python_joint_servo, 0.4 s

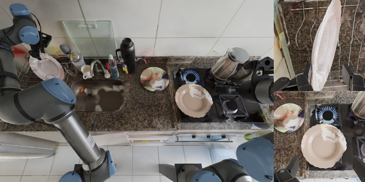R joints -73 -53 -112 -76 82 15, 370 -372 424, 50 1 -87, -1 -100 -1, 88. L joints -60 -132 -47 -86 105 124, 727 644 241, -6 27 -96, -100 6 7, 54. Camera 114 6 915, 45 0 -89, 0 -100 0
right.servo_j([-1.278, -0.923, -1.947, -1.332, 1.435, 0.257])
right.gripper.move(0.088)
left.servo_j([-1.056, -2.306, -0.813, -1.508, 1.830, 2.157])
left.gripper.move(0.054)

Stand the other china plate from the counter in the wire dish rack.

left.servo_j([-1.063, -2.343, -0.708, -1.579, 1.830, 2.149])
